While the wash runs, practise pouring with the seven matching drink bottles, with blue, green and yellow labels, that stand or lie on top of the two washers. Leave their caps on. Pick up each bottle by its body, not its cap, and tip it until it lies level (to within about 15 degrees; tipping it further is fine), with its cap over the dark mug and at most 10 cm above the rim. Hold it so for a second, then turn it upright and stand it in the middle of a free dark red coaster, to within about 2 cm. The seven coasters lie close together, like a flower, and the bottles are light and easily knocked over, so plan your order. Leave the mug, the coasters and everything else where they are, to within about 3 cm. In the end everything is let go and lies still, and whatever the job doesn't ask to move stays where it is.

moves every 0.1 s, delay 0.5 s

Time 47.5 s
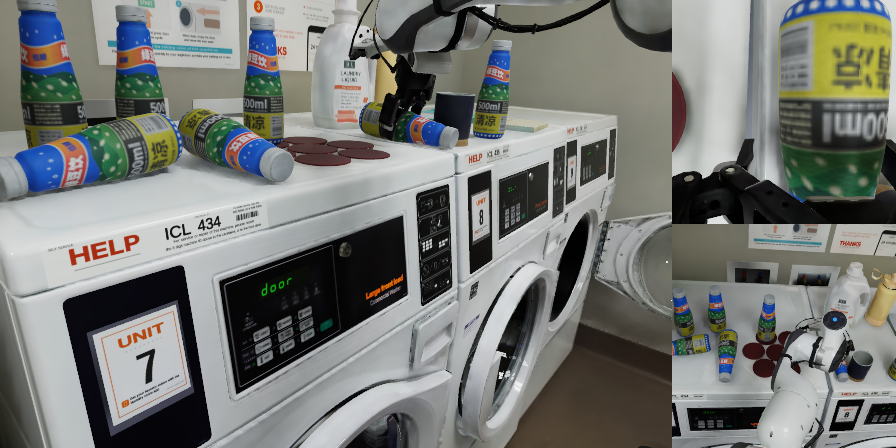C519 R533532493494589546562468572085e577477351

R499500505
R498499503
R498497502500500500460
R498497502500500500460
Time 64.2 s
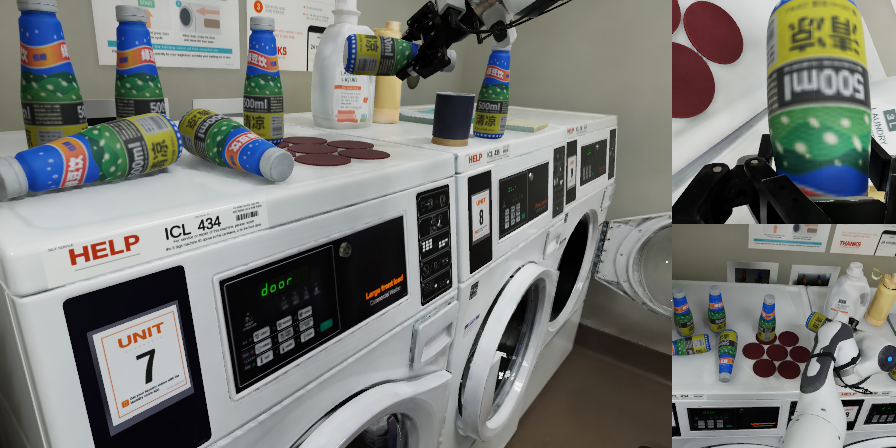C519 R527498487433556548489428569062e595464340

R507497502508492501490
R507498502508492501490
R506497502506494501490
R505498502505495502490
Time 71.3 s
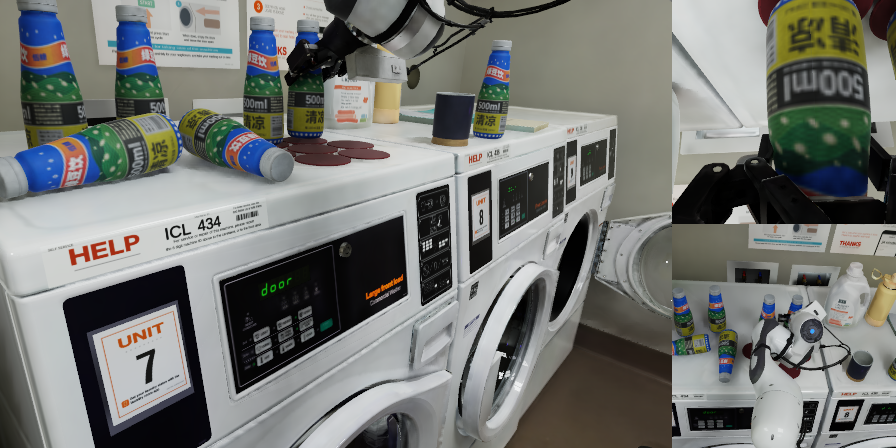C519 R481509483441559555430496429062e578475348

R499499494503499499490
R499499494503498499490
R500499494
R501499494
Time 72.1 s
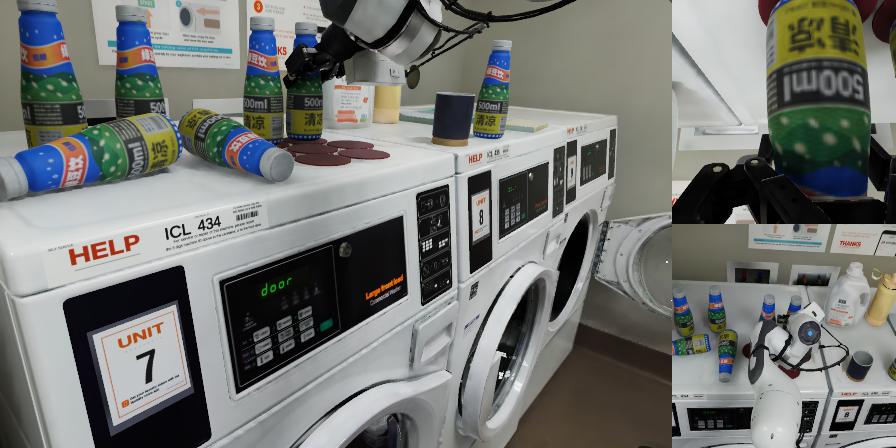C519 R480510483441558556430499428062e577475348

hold
hold
hold
hold
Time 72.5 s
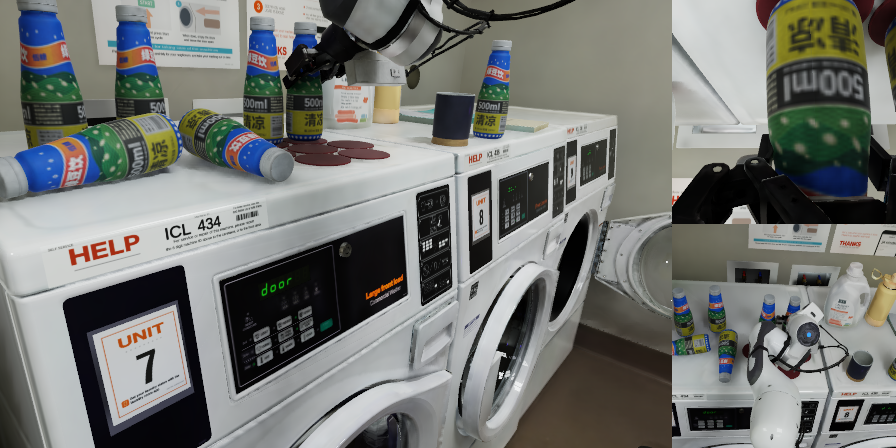C519 R480510482441558556431500428062e578474347

R500500501499500500521
R500500501499500500521
R500500501499500500521
R499500501499500500514
R499500501499500500507
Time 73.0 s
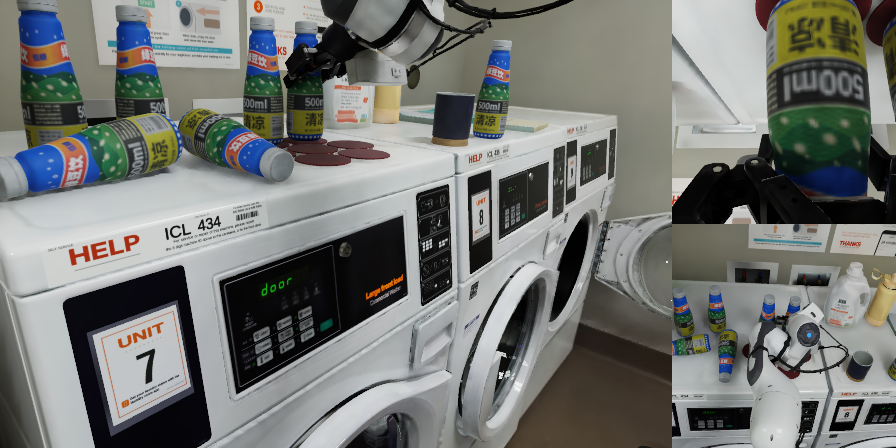C519 R481510482441558556431500428062e578474346

hold
hold
R499499502
R499499502
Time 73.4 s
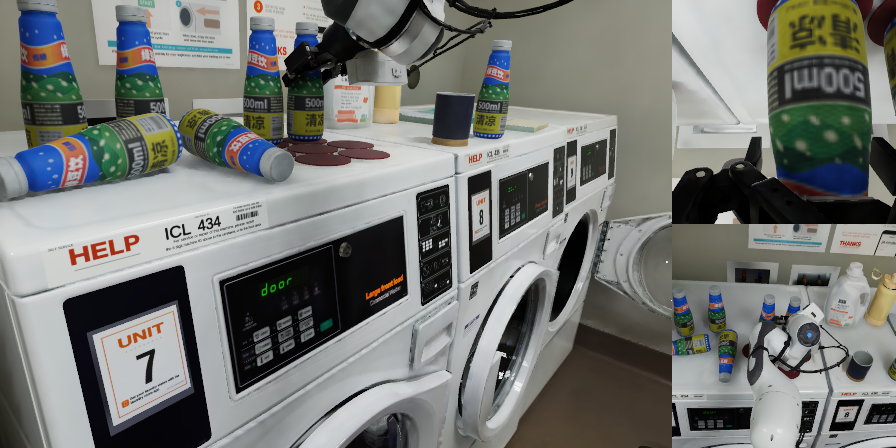C519 R481510482441558556431500428080e578474346

hold
R499501502
R499501502
R505499495
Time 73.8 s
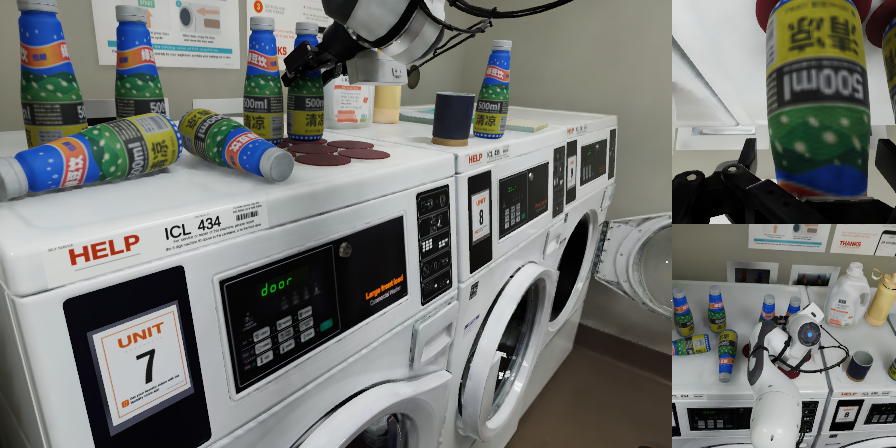C519 R481510482441558556431499427083e578474346

R510496489
R518494477499500500500
R525491464497499499500
R523494464497499498500
R519497454496498497500
R515501447494498496500
R512504444494498495500
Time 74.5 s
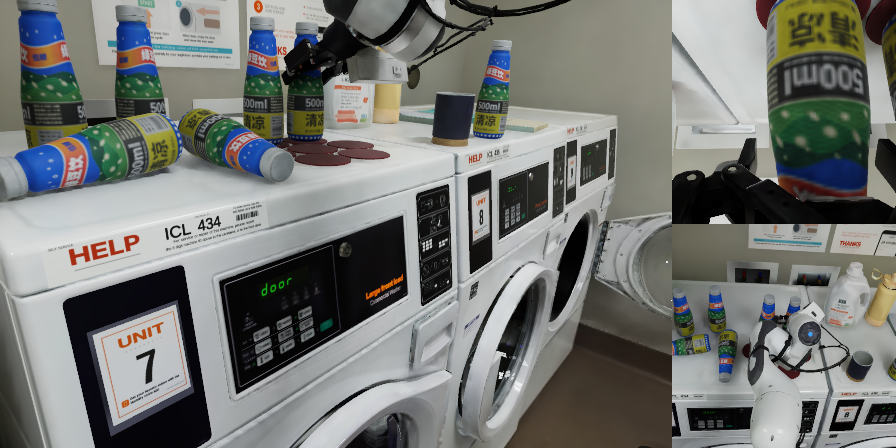C519 R481509482441558556431499427083e579473346

R506506441494498494500
R503508439494499494500
R500510439494499494500
R502510450495500495500
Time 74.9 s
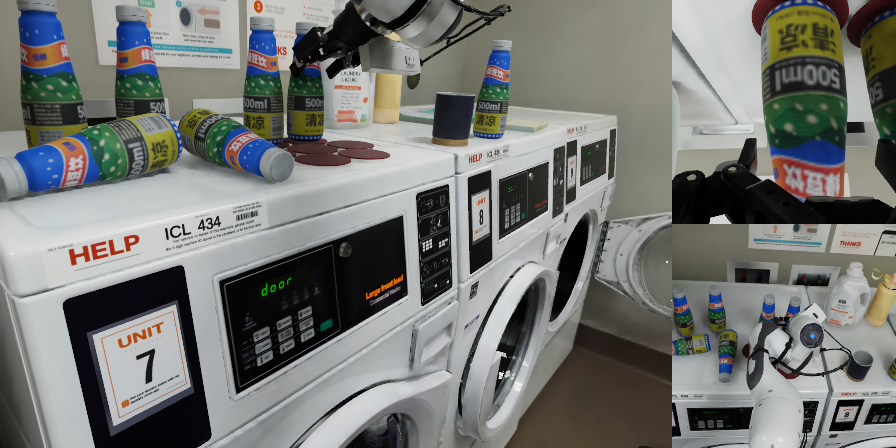C519 R485505475440560554432497427083e583468340

R501510452495500495500
R499510452495501494500
R496510448495501494500
R497509456497501495500
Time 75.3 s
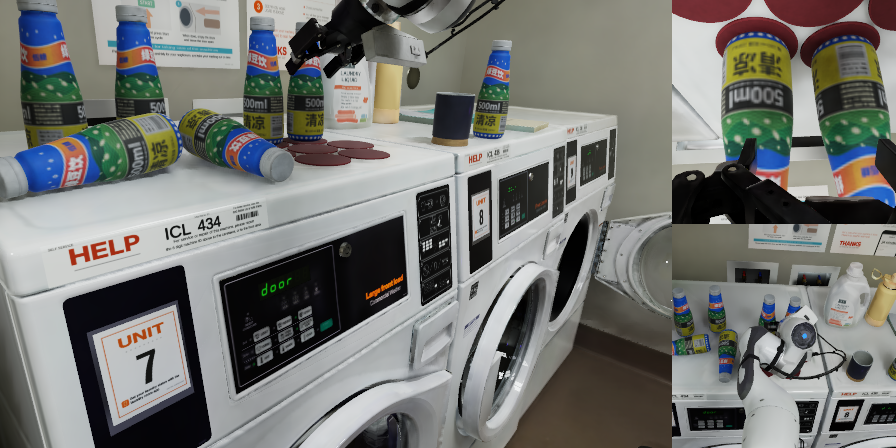C519 R484505461441565548434496425083e587463333

R496509455497501495500
R495510454497501495500
R492510450496501494500
R493508457497501495500
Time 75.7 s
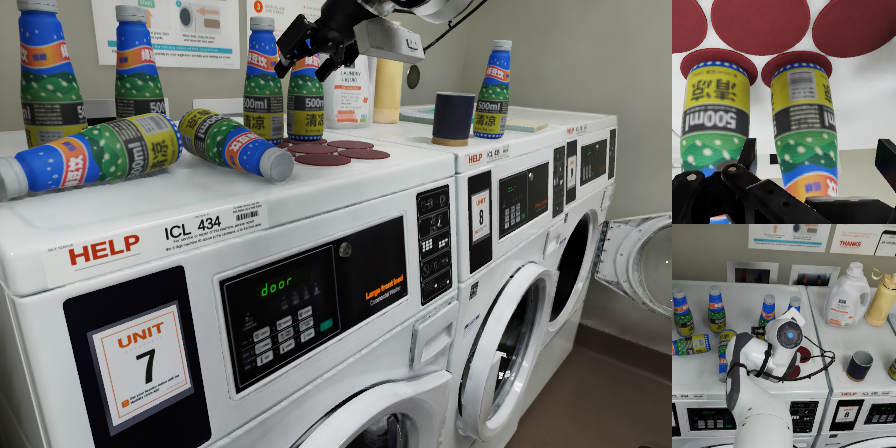C519 R481507448444570544434494425083e590460327

R492508456497501495500
R492508457497501495500
R491509457497501495500
R493508463498501495500
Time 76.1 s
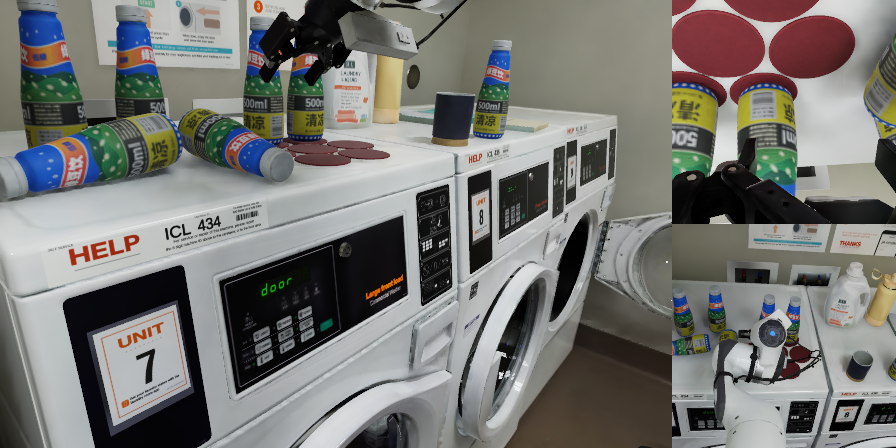C519 R478508437447574542433494426083e591459323

R495507468499501496500
R497507473499501496500
R498506476499501497500
R499506478499501497500
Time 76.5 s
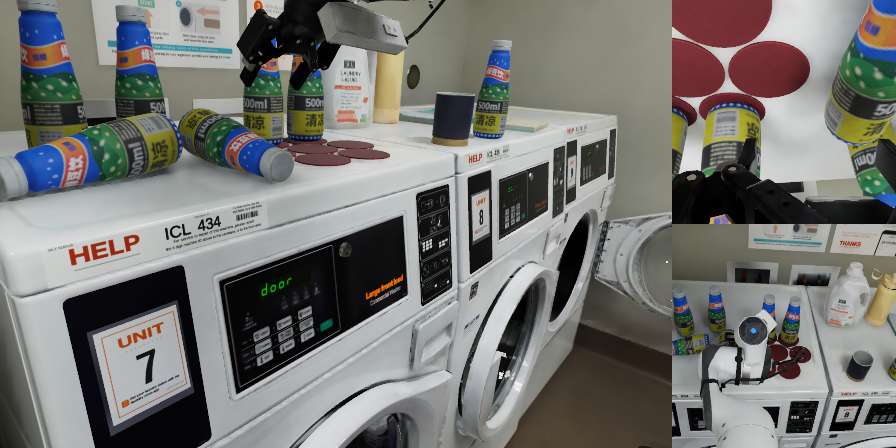C519 R473510426451578539432494426083e592458321

R499504480
R500504483
R500503484500500498500
R501503485
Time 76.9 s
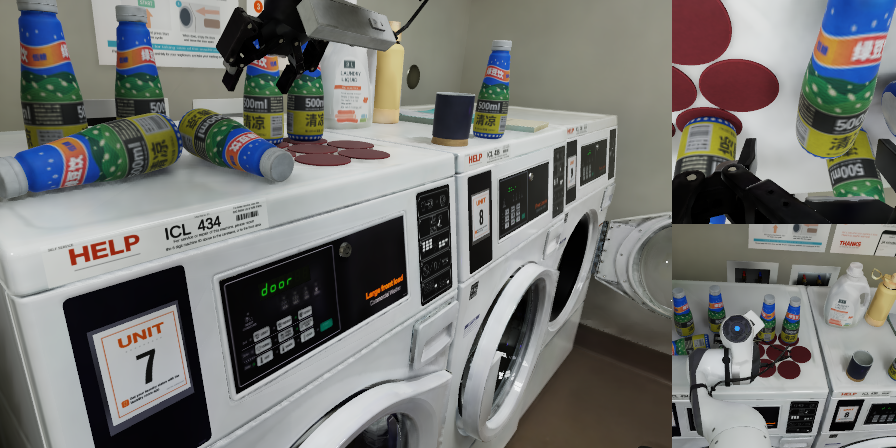C519 R470511418454580538432495427083e592458319

R500503484500500497500
R500503485
R501502488
R501501491
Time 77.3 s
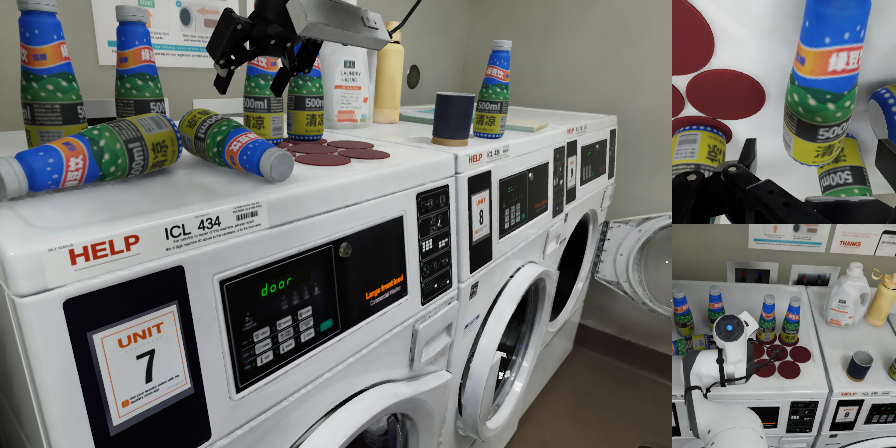C519 R468512415455582537431495428083e591458319

R502500493
R502500493
R502500493
R502500494
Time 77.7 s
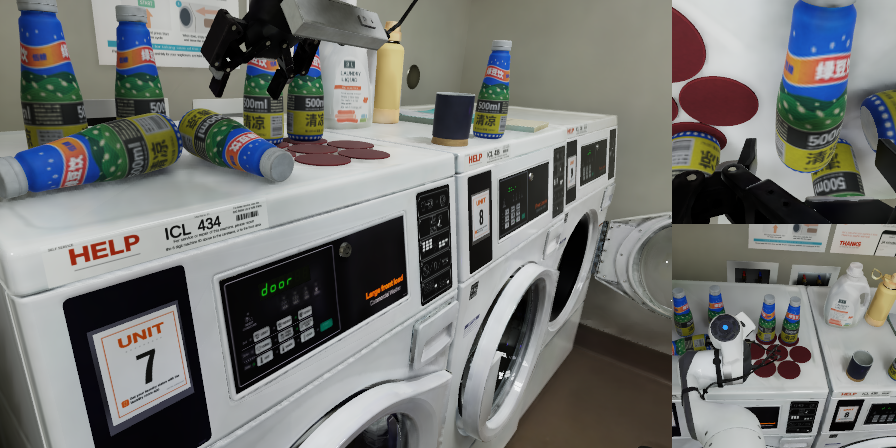C519 R467513412457583536431495428083e591458318

R503501495
R503502497
R503503498
R502502499
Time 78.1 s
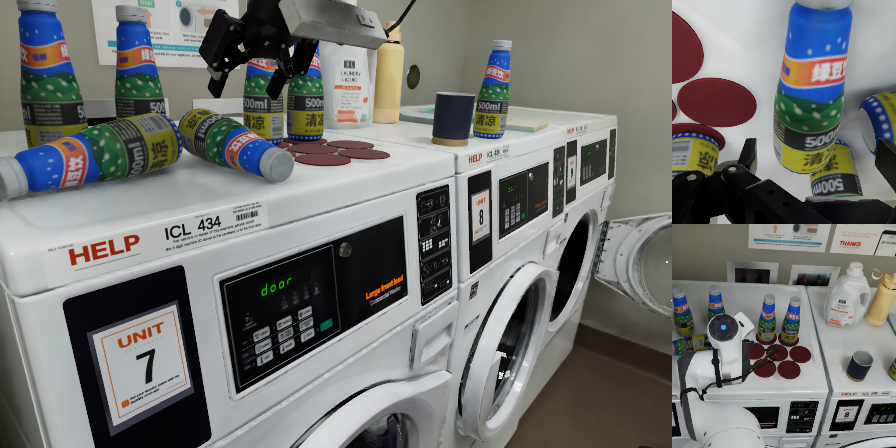C519 R467513412457583536431496428083e591458318

hold
hold
hold
R499499502
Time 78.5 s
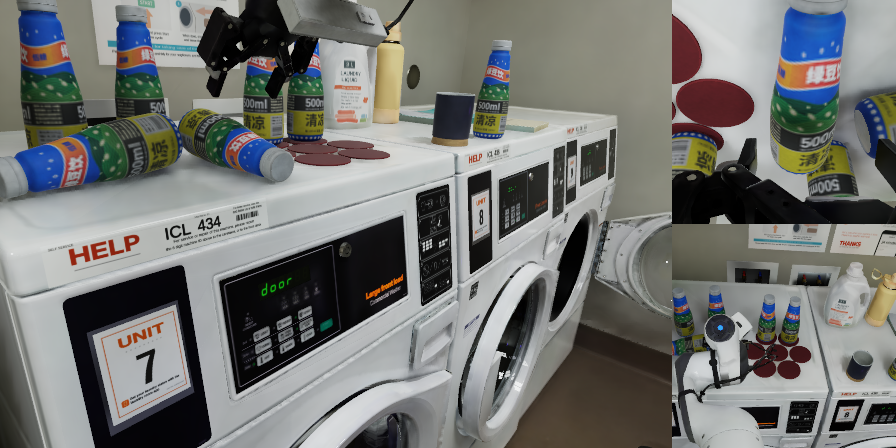C519 R468512410458583536431497428083e592457317

R499500502
R499500502
R499500501
R498499501
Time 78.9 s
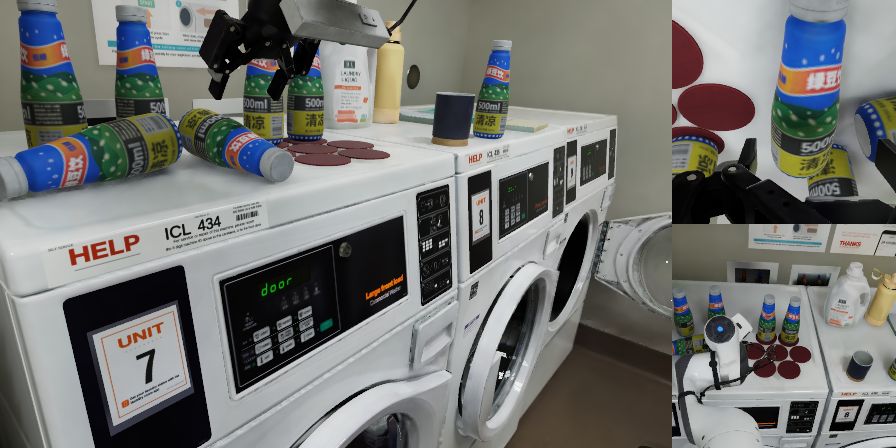C519 R468513410458583536431497428083e592457317

R498500501
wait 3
R497509502
R495518504
R491531506
R488540509500500499500
R487542510
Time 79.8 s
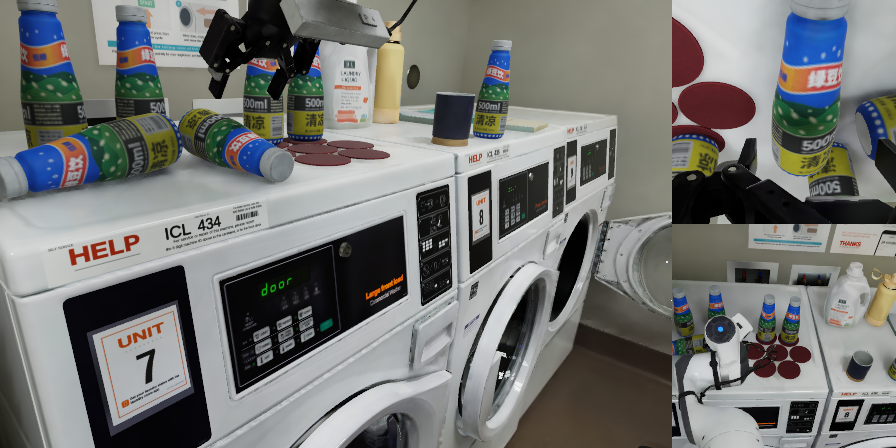C519 R468513410458583537431497428083e592457317

R487540511
R489531510
R491523508
R493515506
